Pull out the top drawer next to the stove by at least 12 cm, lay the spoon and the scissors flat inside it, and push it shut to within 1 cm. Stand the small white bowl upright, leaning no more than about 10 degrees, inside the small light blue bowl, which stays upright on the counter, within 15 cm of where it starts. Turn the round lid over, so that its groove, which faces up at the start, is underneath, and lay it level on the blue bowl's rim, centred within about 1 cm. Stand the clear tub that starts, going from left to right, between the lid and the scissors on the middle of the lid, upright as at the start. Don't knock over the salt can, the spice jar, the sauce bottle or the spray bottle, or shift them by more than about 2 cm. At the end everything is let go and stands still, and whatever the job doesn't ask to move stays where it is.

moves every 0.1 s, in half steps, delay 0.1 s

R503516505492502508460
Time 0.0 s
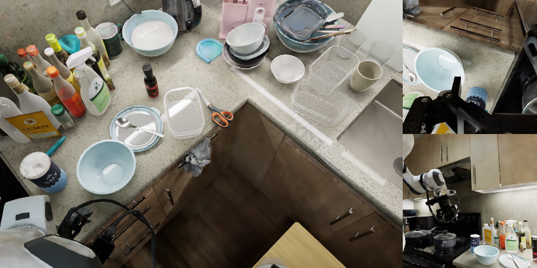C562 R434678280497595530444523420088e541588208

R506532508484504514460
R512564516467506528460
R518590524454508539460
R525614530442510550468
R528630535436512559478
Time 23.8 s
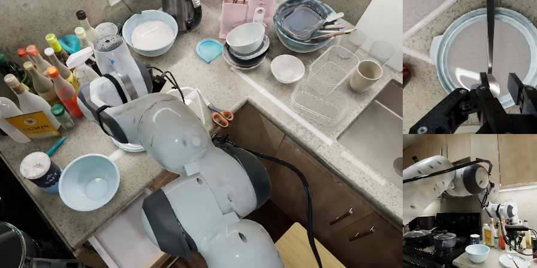C562 R447730385499600500459500409030e505628286

hold
hold
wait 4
R501514498500498500500
R501530496
R504558495500494500500
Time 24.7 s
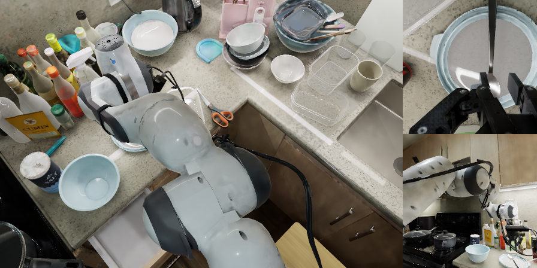C562 R447731386499600500460499408030e505629286

R504582493502492501500
R504590493502492501500
R505590491502492501500
R504566493502494501500
R504544495502494501500
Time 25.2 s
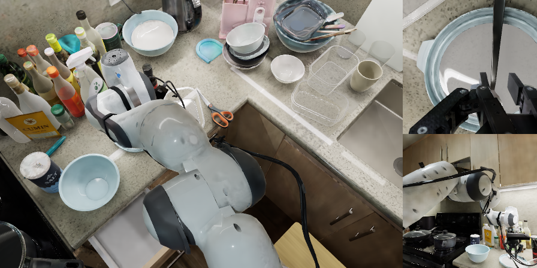C562 R448744384499600499464499407030e504633288

R503520497
R502506499
hold
hold
R502500499504500501470
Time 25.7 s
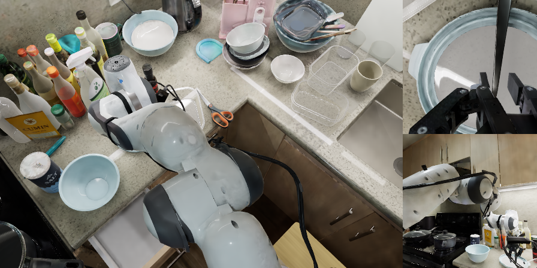C562 R448748384499600499465499406030e504636289

R502500499504500501470
R503500497502500499473
R505500495501500498482
R505498495501500498492
R505498495501500498493
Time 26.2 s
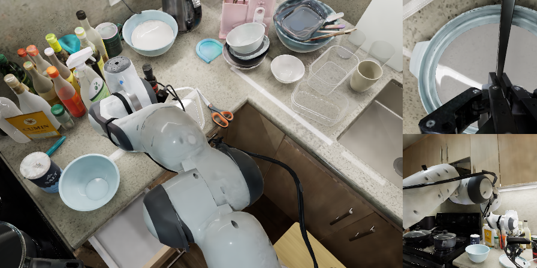C562 R447749385499600500466500406008e504636289

R505498495501500498493
R504498495
R503498497
hold
hold
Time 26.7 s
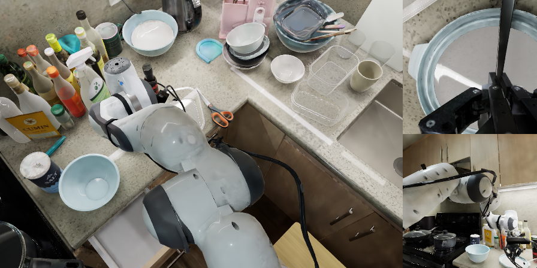C562 R448749384500600500466500406008e504635289

hold
hold
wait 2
R499478502
R499458502
R498424499
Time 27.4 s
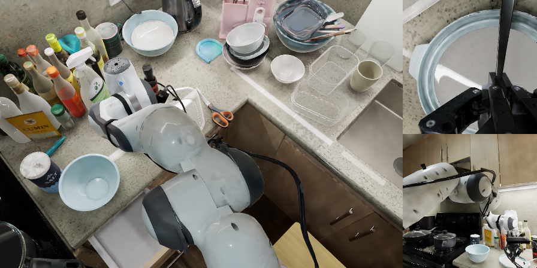C562 R448748384500600501466500406008e504634288

R499398496
R504398478496504499493
R505408466496504499493
R507438446494520498493
R509462432495536496493
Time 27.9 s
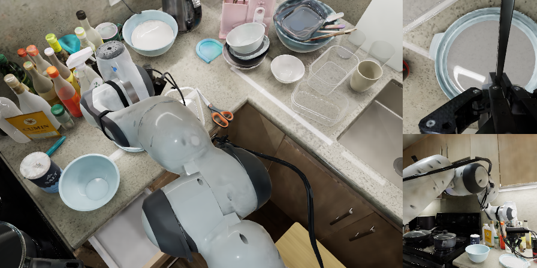C562 R448731385499600503465503406007e505626284

R511484399496558493493
R512496373496572493493
R513504350498584491493
R516504336500592492493
R518504329502596492493
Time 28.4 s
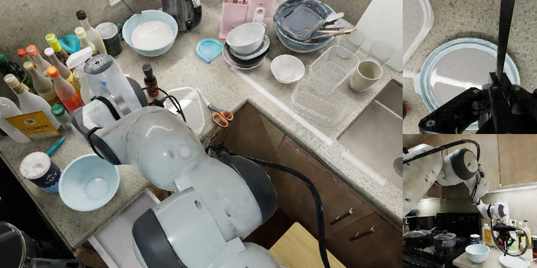C562 R450730364508600501428507431007e504613272

R521502327504596493493
R520500329504598493493
R520500331505598491493
R519500335505598491493
R516500336505598491493
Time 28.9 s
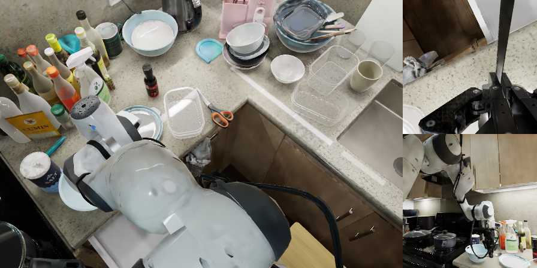C562 R454732333516599497402516485007e505602257

R513500340504598493493
R513500342506598493493
R509502355506592493493
R507504369504586493493
R502510403503570497493
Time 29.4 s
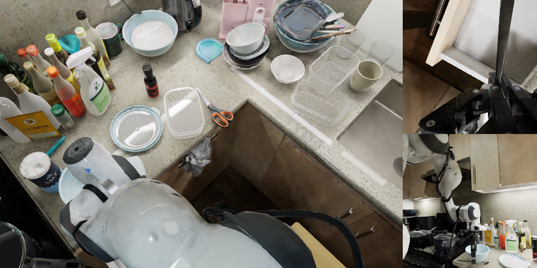C562 R457734304520597490413523543007e509595246

R498516433502556499493
R493542459502536501493
R489564474499520502493
R483586487499510502493
R480600499498506501493
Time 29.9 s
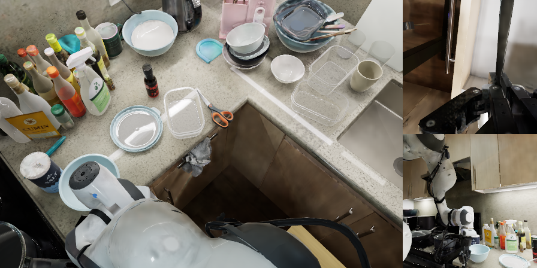C562 R460742294519597487424523562007e509595244

R476588506e442544552
R473572509e449540548
R470544510
R469522514
R467508514
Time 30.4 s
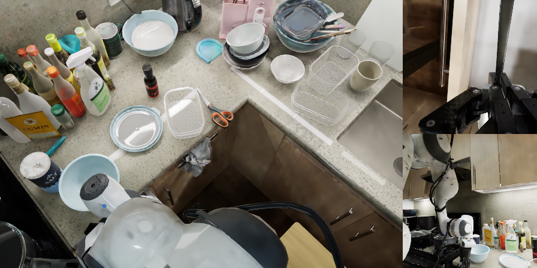C562 R461753292519597487425523562007e503599249

R467504514
R472504511
R484506506
R494506500
R501502496
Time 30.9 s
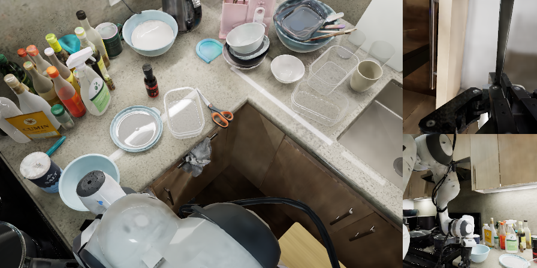C562 R456754295517598487425522563007e502600251

R504498495
R503496497
R503494497
R502496499
R502496499
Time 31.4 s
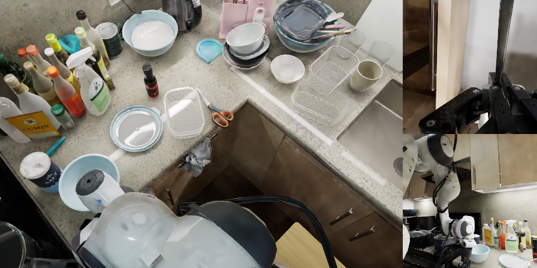C562 R456755294518597486426523563007e501601251

R502496499
R502496499
R502496499
R502496499
R502496499
R502496499
R502496499
R502498499
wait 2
R503500497
hold
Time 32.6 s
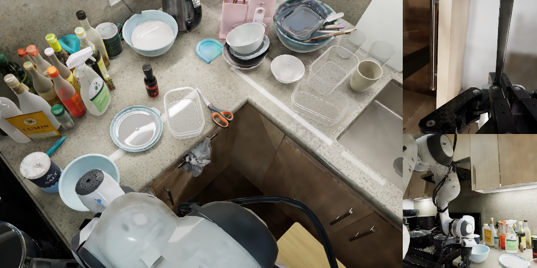C562 R456754294518597486426523563007e501601251

hold
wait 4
R501524498
R504546495
R507584490
R508618488
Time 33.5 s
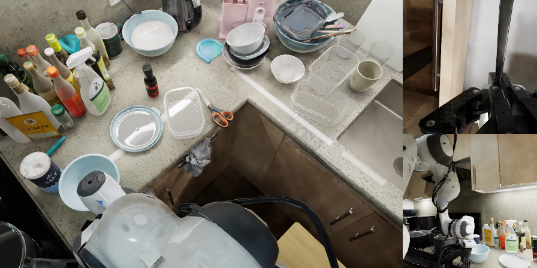C562 R458755293518597485426524563008e500602252

R508638488
R506644487
R500620492
R495594496
R486560505
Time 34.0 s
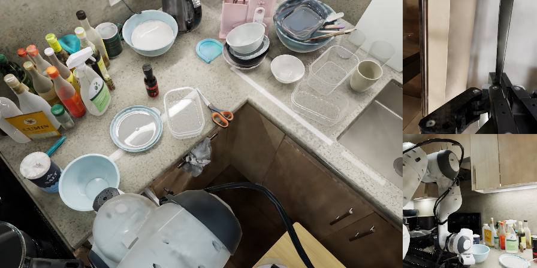C562 R462776289519597485426524563008e492611258

R481536509
R478522511
R481516509
R486516506
R493514502
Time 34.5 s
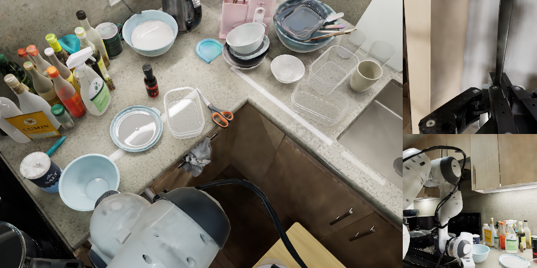C562 R460779290518597486426523563008e489615261

R499510502
R502506501
hold
hold
R500496500
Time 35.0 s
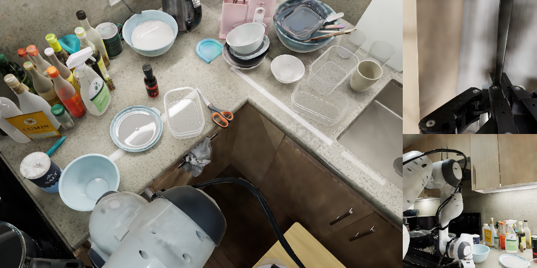C562 R460781290518597486426523563008e488616261

R500496500
R501496498
R501496498
R501496498
R502496499
R502496501
R502496501
R502496501
R502496501
R502496499
R502496499
R502496499
R502498499
R503498497
R505498497
R505498497
R502498499500500500517
R502498499500500500517
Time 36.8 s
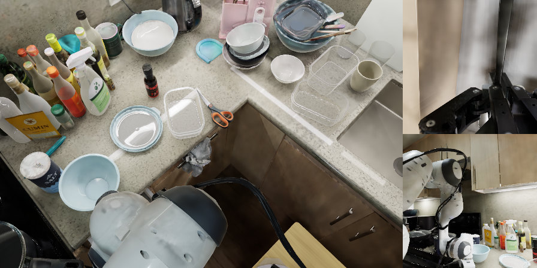C562 R460781290518597486426523563007e488616261

R500500500500500500517
R500500500500500500507
R499480502
R497460503
R494420507
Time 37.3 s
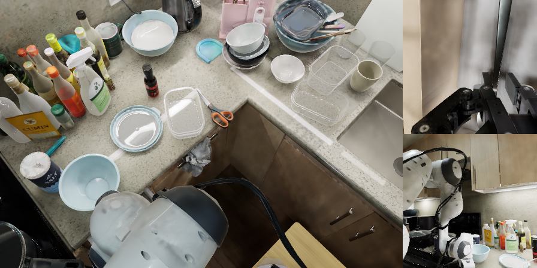C562 R459779291517597486425522563024e490613260

R493386510
R492350514
R493326517
R507318527
R521320535
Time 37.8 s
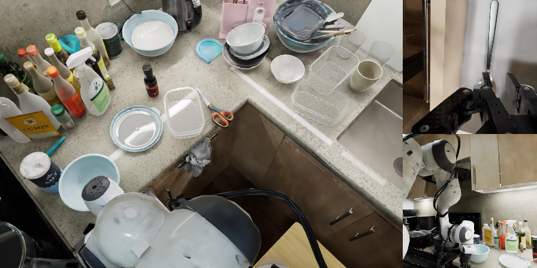C562 R456755294517597485426523563024e501602252

R550346558509510498500
R572372578516520500500
R601410601521530500500
R618436612523536500500
R627452618523538500500
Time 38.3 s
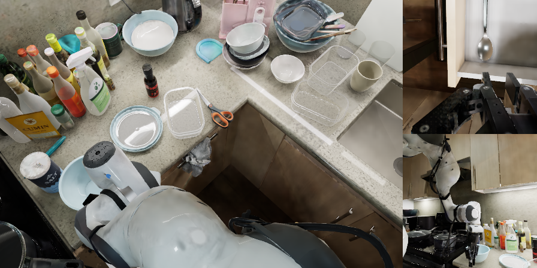C562 R468731309513599491433516573024e517592243

R625460624525540501500
R620462629527540501500
R615464631526540503500
R613462633526538503500
R612462637527538501500
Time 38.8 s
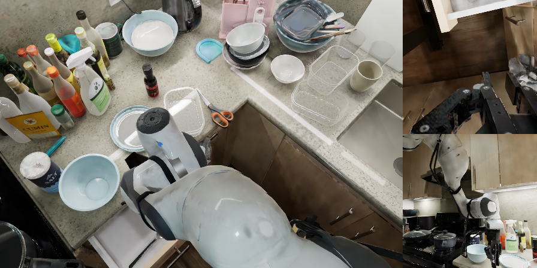C562 R493723331510600501453504588024e526590242

R612462643527540501500
R613464647527540501500
R616474652527540499500
R616486657527540499500
R617504661525540499500
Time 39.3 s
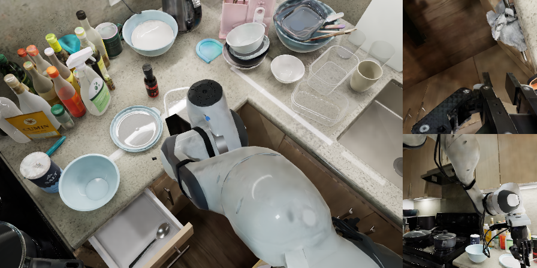C562 R516715354508599514476488596024e530591246

R615516663525540499500
R616526665525542501500
R616530667525540501500
R617532669525540501500
R618532672523538498500
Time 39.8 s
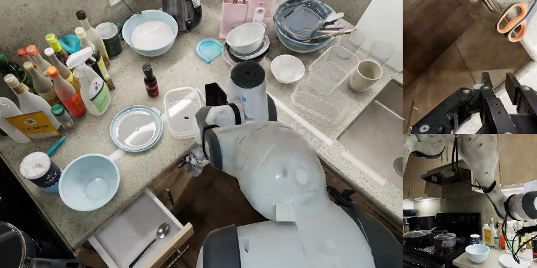C562 R540716378510596526503474596024e528596259

R620532672523536498500
R618534674523536498500
R614534673523536500500
R609536669525534501500
R590536656523530500500
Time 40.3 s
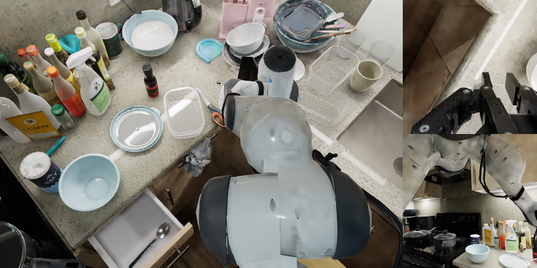C562 R565718402516592535526461589024e529608276

R576534639520528501500
R546532612516520500500
R524526592512514501500
R504522568508508500500
R490518551506504502500
